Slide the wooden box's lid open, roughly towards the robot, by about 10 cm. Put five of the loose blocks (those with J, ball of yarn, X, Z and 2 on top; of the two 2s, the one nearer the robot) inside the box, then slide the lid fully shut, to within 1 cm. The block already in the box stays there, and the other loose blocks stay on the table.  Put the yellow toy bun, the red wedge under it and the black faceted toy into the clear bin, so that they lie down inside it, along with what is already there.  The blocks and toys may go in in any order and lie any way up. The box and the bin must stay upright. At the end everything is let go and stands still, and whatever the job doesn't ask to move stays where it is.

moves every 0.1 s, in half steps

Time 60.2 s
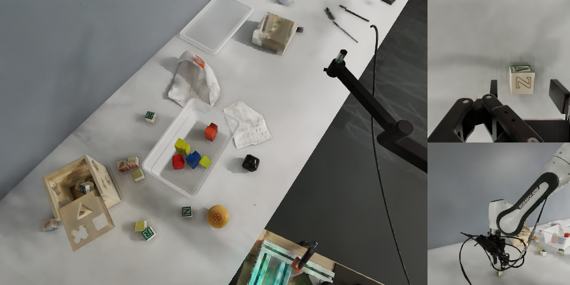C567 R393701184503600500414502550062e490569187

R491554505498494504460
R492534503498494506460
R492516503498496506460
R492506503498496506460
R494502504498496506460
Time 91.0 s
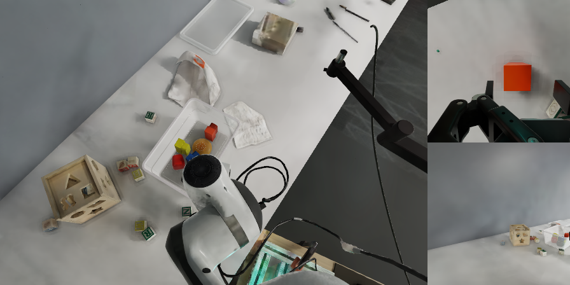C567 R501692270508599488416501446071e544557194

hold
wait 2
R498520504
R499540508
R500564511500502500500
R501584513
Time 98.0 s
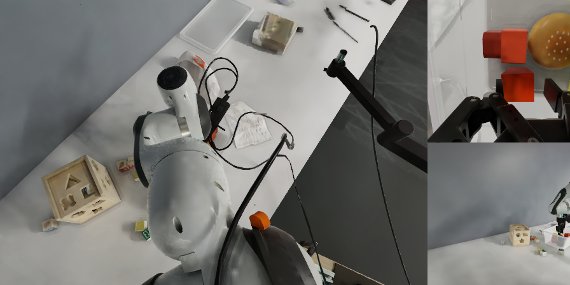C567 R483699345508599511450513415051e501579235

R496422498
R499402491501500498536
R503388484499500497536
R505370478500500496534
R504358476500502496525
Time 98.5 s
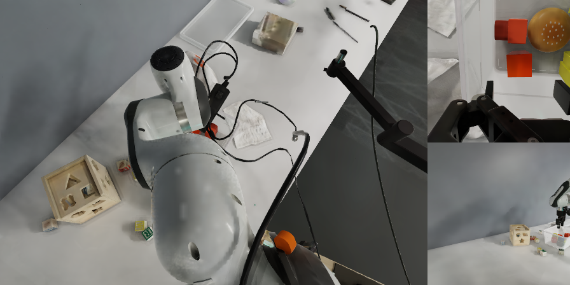C567 R481682346506599512451513414075e505574231

R504378476500504496516
R505402478500504496508
R508444482500506496500
R511478485499506493500
R512496488499506493500
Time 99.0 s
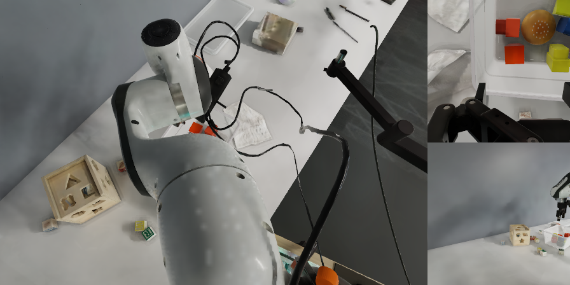C567 R481666345505599511451512413087e510569226

R510502491499506491500
R509502493501506492500
R509502493501506492500
R507502494501504494500
R505504493
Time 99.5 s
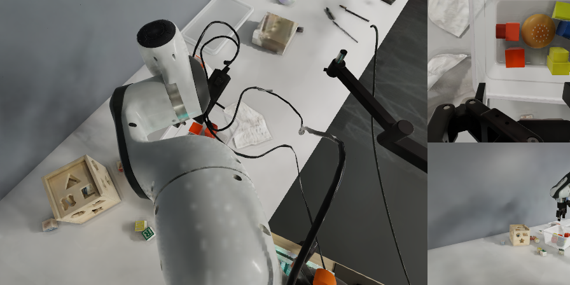C567 R481666344508599511450514414087e509569225

R504504495
R503504497
hold
hold
hold
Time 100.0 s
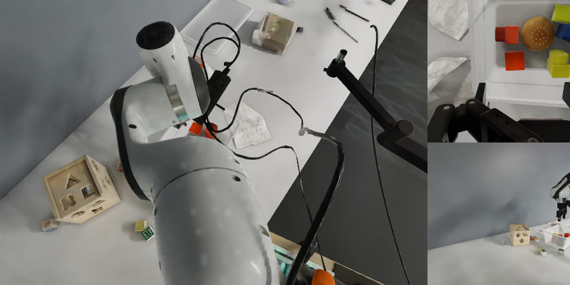C567 R482667343509599511450514415087e509569225

hold
hold
hold
hold
hold
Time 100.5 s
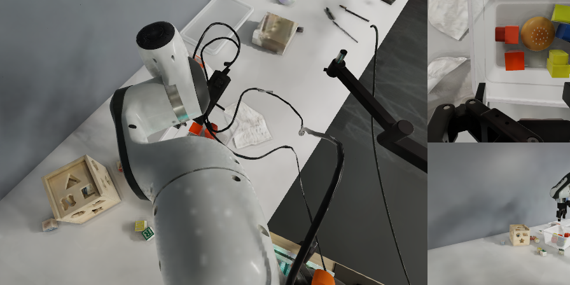C567 R482667343509599511450514415087e509569225

hold
hold
hold
hold
hold
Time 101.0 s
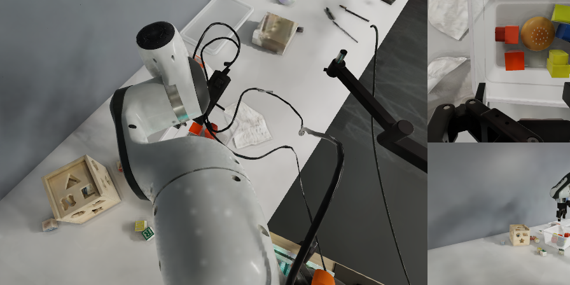C567 R482667343509599511450514415087e509569225

done
